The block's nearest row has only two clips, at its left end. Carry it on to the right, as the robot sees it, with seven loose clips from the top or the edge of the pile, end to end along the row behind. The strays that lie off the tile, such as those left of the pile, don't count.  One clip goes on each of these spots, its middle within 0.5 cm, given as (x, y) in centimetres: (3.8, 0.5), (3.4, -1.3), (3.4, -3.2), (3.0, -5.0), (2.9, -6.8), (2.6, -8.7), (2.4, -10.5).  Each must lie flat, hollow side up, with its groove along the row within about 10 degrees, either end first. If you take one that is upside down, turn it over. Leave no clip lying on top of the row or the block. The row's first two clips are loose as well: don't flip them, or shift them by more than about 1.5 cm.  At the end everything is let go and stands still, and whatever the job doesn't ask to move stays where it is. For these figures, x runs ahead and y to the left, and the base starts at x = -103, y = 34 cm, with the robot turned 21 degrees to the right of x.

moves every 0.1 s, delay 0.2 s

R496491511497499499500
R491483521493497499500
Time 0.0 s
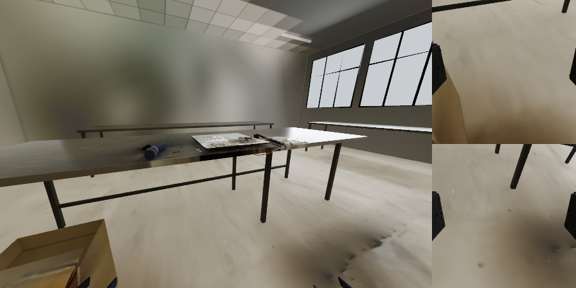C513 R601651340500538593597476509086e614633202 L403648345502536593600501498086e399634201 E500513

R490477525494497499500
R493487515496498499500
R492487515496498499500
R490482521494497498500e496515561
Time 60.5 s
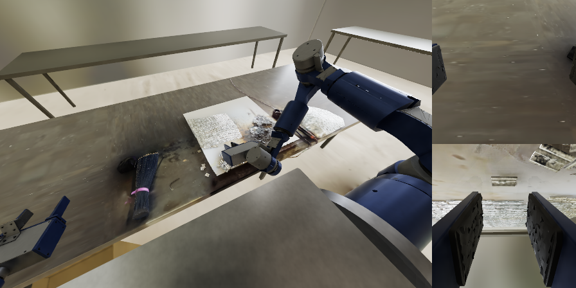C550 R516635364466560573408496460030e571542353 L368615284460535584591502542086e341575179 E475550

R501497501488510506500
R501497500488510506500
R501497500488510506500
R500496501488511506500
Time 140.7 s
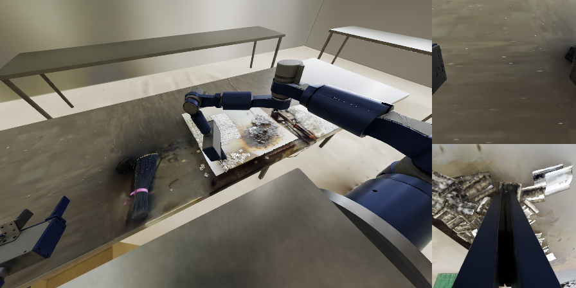C550 R511639347539592498500502600000e550555347 L368615284460535584591502542086e341575179 E475550

R489503500501501504500
R490504501501501504500
R490506501501501504500
R500500500500500500500
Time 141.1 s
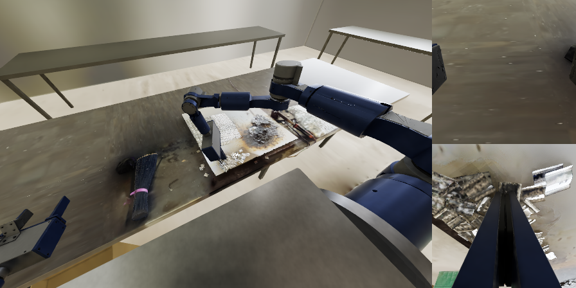C550 R511639347540592498500502600000e549555347 L368615284460535584591502542086e341575179 E475550

R500500500
R498501500
R498500500
R498500500
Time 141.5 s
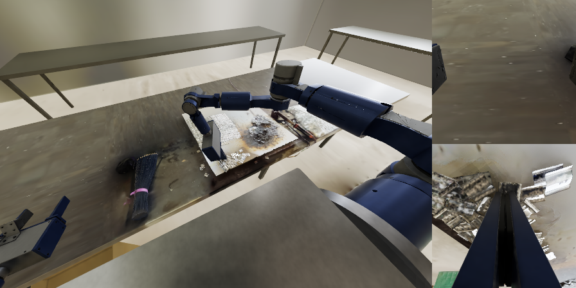C550 R511639347540592498500502600000e549555347 L368615284460535584590502543086e341575179 E475550

R498499500
R499499500
R499499500
R499499500
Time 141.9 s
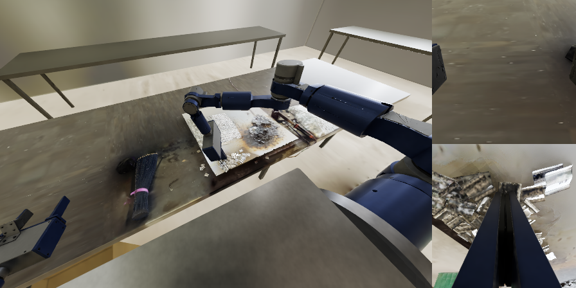C550 R511639347539592499500501600000e550555347 L368615284460535584591502543086e341575179 E475550

R500499500
R500499499
hold
hold
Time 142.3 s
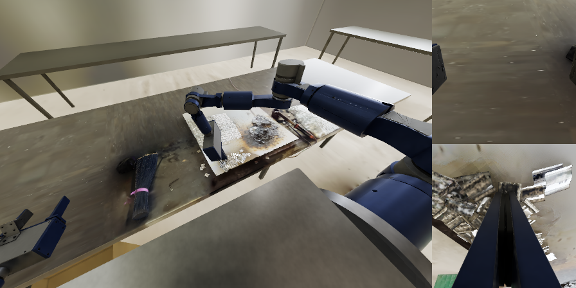C550 R511639347538592499501501600000e551555348 L368615284460535584590502543086e341575179 E475550

hold
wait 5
R498496500500500501540
R498492500500500501540
R497488500500501506540
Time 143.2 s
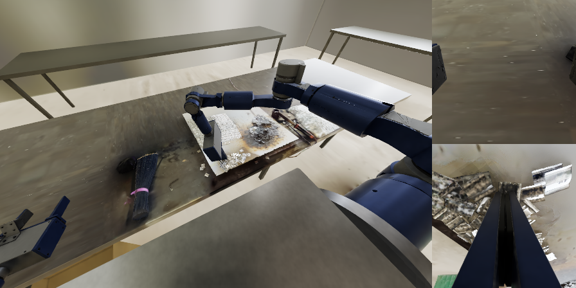C550 R511638347537593499501501600020e552554348 L368615284460535584591502543086e341575179 E475550

R496485501500501510540
R490489503500500511531
R484494503500500510511
R490497502500501506500
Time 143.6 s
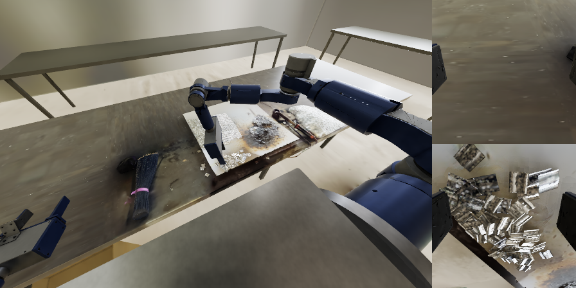C550 R508633346527596499500501600079e557551350 L368615284460535584591502542086e341575179 E475550

R492500501500501506500
R490501501500501508500
R492500501500500506500
R494502501501500506500
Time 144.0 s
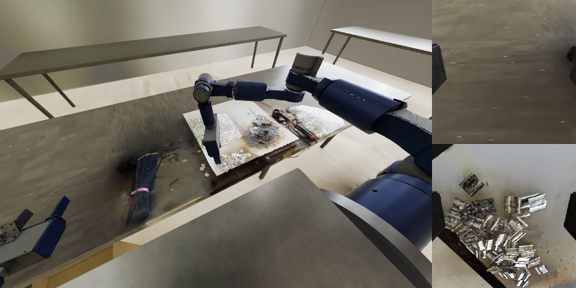C550 R503632347516599499501501600085e561551352 L368615284460535584591502542086e341575179 E475550

R494503501501501507500
R496502501500501506500
R497501501500500504500
R498503501
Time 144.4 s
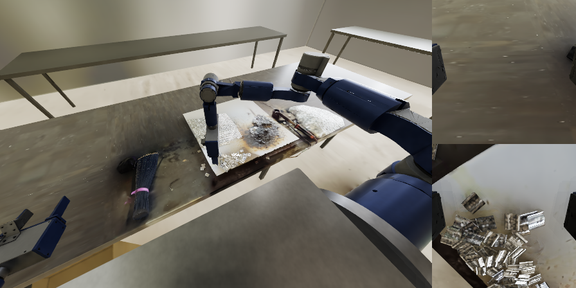C550 R500633347506600499501501600085e566552353 L368615284460535584591502542086e341575179 E475550

R499504500
R500504500
R500502500
hold
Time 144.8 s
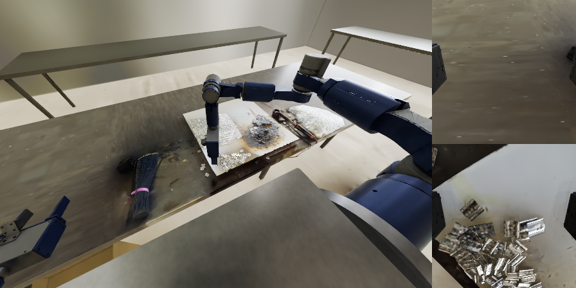C550 R499634347503600499502501600085e567553353 L368615284460535584591502542086e341575179 E475550

hold
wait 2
R502501501500500499460
R504501501500500498460
R504500500501500498460
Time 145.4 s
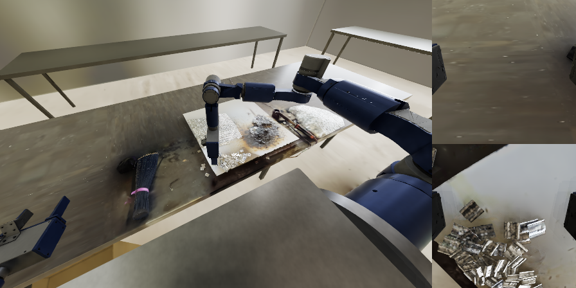C550 R500635347503600499501501600074e567553353 L368615284460535584591502542086e341575179 E475550

R504500501501500497460
R505501501500500497469
R505501500500500497484
R505500500500501496500
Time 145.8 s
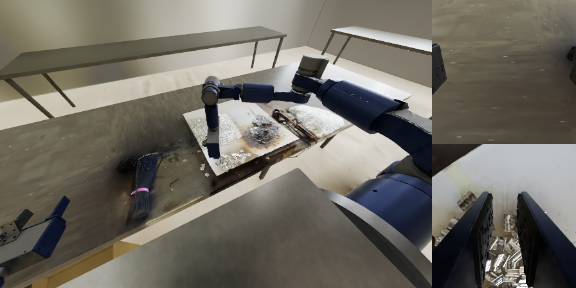C550 R502635347507600500502500600008e566553353 L368615284460535584591502542086e341575179 E475550

R504500500500500496500
R502500501
R503500500500500498500
R504500501500500497500
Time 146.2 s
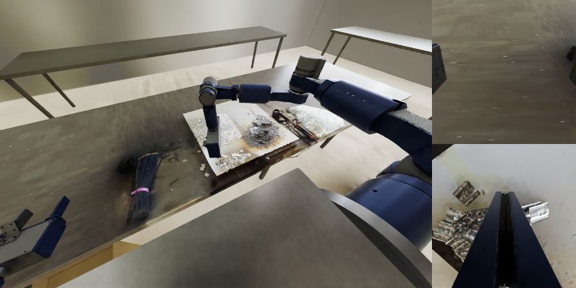C550 R504636348512599500502500600000e564553353 L368615284460535584591502542086e341575179 E475550

R504500501500500496500
R505501500500500496500
R504500500499500497500
R504500501499500496500
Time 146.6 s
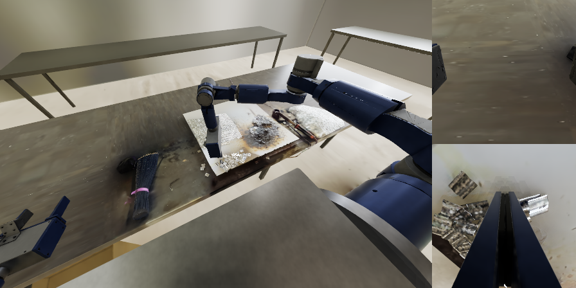C550 R506636348518598500502500600000e562553352 L368615284460535584591502542086e341575179 E475550

R504501501500500495500
R504501500500500495500
R503500500500500496500
R503500500500500495500
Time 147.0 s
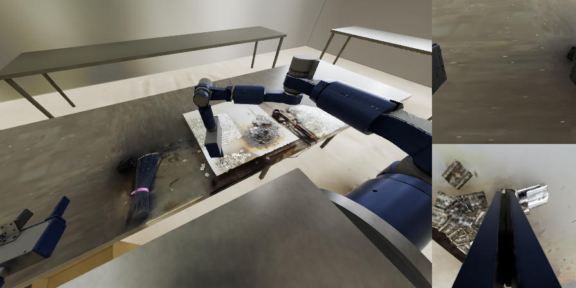C550 R507636348523597499502500600000e559553351 L368615284460535584591502542086e341575179 E475550

R505501500500500494500
R504501500500500495500
R503501500500500497500
R503502500
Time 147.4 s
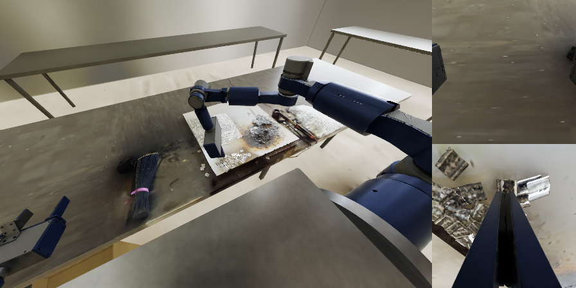C550 R509637349532595499503500600000e555553350 L368615284460535584591502542086e341575179 E475550

R502503501
R500503501
R500502500
R500502500
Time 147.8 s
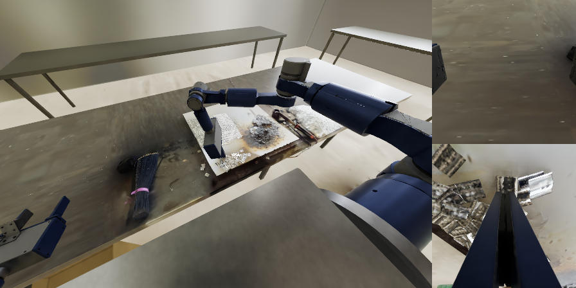C550 R510637349533595499503500600000e554554349 L368615284460535584591502542086e341575179 E475550

hold
R500501500
R500502499
hold
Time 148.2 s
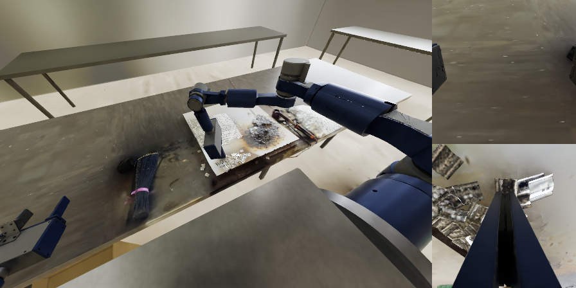C550 R510638349533595499503500600000e554554349 L368615284460535584591502542086e341575179 E475550

R500501500
R500502501
R500502500
R500500500
hold
R500500500
R500499500
R500498500
R500497500
hold
R499500499
R498500499500499499500
R496500500
R496502499
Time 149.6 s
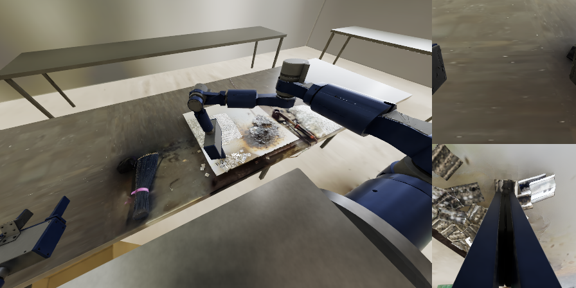C550 R510639348533594499502500600000e554555349 L368615284460535584591502542086e341575179 E475550

R497503499
R496503499
R495502499
R494501499
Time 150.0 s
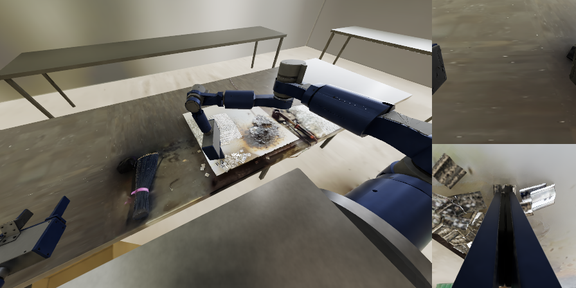C550 R508639348534594500502500600000e552555348 L368615284460535584591502542086e341575179 E475550

R494500499
R494500498
R493500498
R493500499
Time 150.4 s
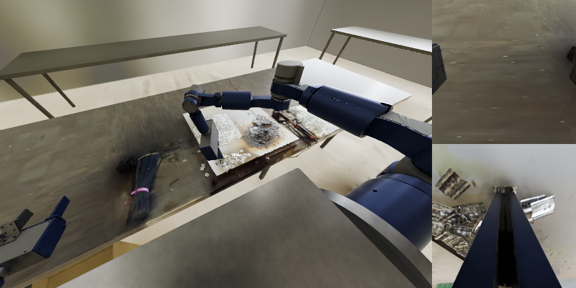C550 R506639348534594500502500600000e550555347 L368615284460535584591502542086e341575179 E475550

R493500499
R494499499
R495500499
R495500499
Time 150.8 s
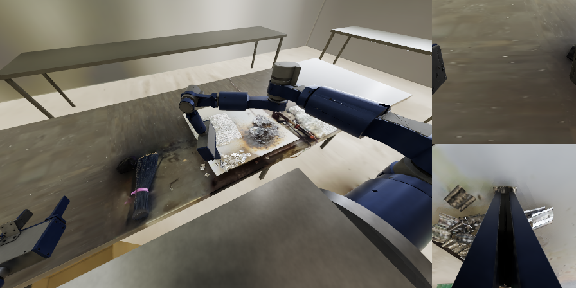C550 R503639347534594499502500600000e547555346 L368615284460535584591502542086e341575179 E475550

R495500499
R495500499
R497500499
hold
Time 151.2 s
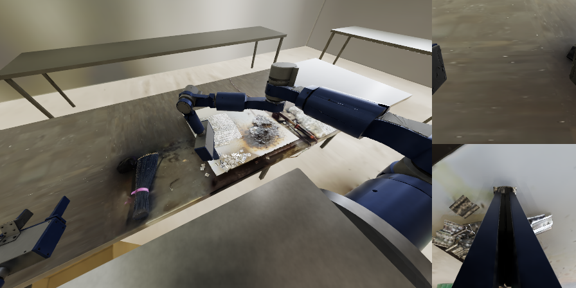C550 R501639347534594500502500600000e545555345 L368615284460535584591502542086e341575179 E475550

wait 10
R500496500
R500493500
R500489500500500506540
R500486500500500511540
R500486502500500514540
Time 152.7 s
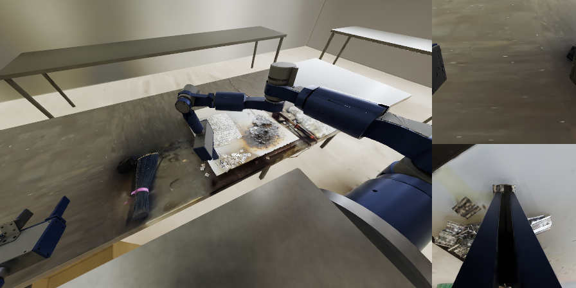C550 R500637347530595499501500600020e548554346 L368615284460535584590502543086e341575179 E475550

R500487502501500516540
R502493503501500516530
R502500504500500515511
R502503503500501508500
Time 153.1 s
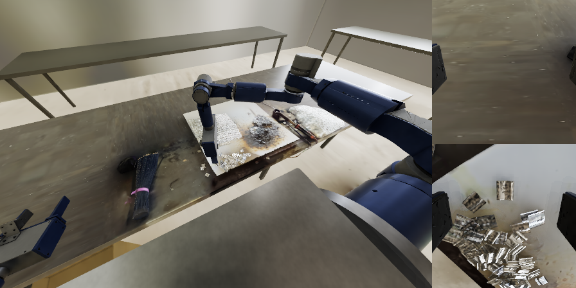C550 R500632348507600501500499600084e563552352 L368615284460535584591502542086e341575179 E475550

R502504501
R500504500
R500502500
hold
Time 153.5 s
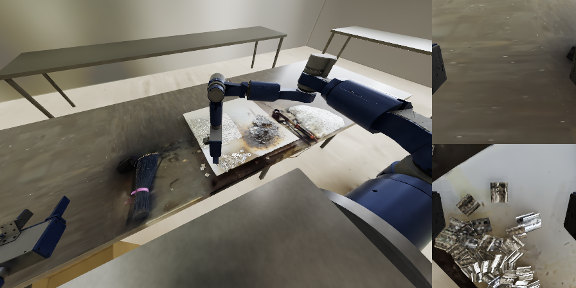C550 R501634348500600500502500600085e571553354 L368615284460535584591502542086e341575179 E475550

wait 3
R499501500500500501495
R497503500500500501495
R496503499500500500489
R497502499500500500489
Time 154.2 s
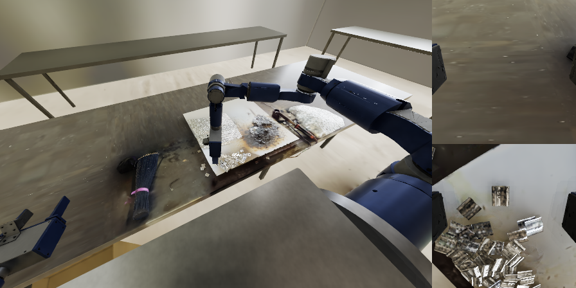C550 R500635348499600500501500600082e571554354 L368615284460535584591502542086e341575179 E475550

R497503499500500500489
R496503499500500500489
R496503499500500500489
R498502499500500500489
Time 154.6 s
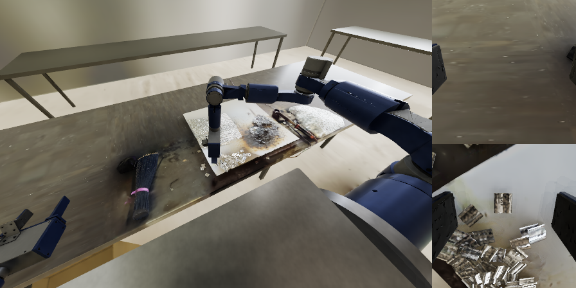C550 R499636347499600500501500600063e570554354 L368615284460535584591502542086e341575179 E475550

R498502499500500500489
R497503499500500500489
R498503499500500500489
R499504500500499500489
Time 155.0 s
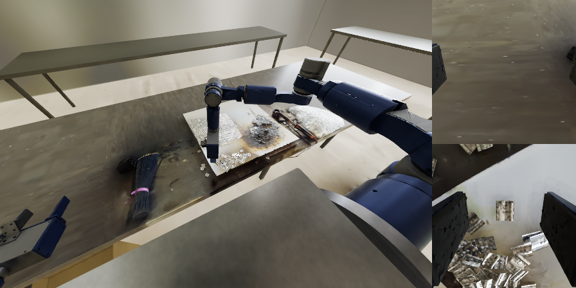C550 R497637347499600500501500600046e569555353 L368615284460535584591502542086e341575179 E475550

R499504500500499500489
R499502499500500500489
R500502500500500500489
R500503500500500500490
